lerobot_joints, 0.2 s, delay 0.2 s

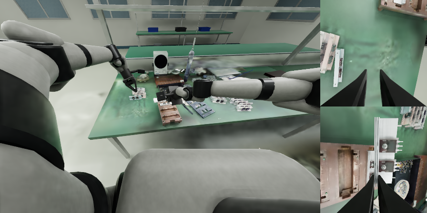R joints -66 48 -76 -127 3 41 -26, 474 12 109, 46 40 -79, 79 21 57, 5. L joints -81 36 -74 -56 28 25 -85, 553 221 126, -20 -36 -91, -92 -25 30, 19. Torso joints 480. Base. Camera 62 59 475, 70 0 -72, 0 -100 0
{"right_j1.pos": -65.9, "right_j2.pos": 47.8, "right_j3.pos": -76.1, "right_j4.pos": -127.2, "right_j5.pos": 2.7, "right_j6.pos": 41.5, "right_j7.pos": -26.3, "right_grip.pos": 6, "left_j1.pos": -80.6, "left_j2.pos": 35.8, "left_j3.pos": -74.2, "left_j4.pos": -56.3, "left_j5.pos": 28.4, "left_j6.pos": 24.6, "left_j7.pos": -84.8, "left_grip.pos": 21, "t1.pos": 480.0, "forward.pos": 0.0, "left.pos": 0.0, "turn_left.pos": 0.0}

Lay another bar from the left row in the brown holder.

{"right_j1.pos": -66.5, "right_j2.pos": 50.4, "right_j3.pos": -73.3, "right_j4.pos": -127.0, "right_j5.pos": 9.8, "right_j6.pos": 40.3, "right_j7.pos": -34.7, "right_grip.pos": 0, "left_j1.pos": -78.5, "left_j2.pos": 36.0, "left_j3.pos": -74.2, "left_j4.pos": -50.2, "left_j5.pos": 24.8, "left_j6.pos": 12.5, "left_j7.pos": -79.0, "left_grip.pos": 22, "t1.pos": 480.0, "forward.pos": 0.0, "left.pos": 0.0, "turn_left.pos": 0.0}
